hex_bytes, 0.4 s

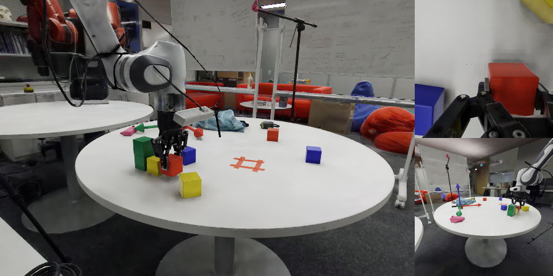R -105 290 708, 0 100 0, -58 0 -82, 51. Camera 333, 0 28 96, 100 -1 0

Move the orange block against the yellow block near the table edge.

7FC7FD802800800800E05
